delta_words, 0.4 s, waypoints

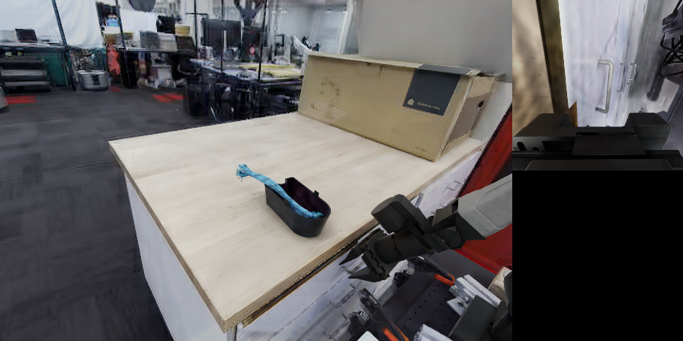R 265 485 420, -30 85 44, 57 53 -63, 33. Camera 393, 4 48 88, 100 -8 0

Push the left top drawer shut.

R left 18 up 18 away 19 tipaway 3 tipleft 4 open 1
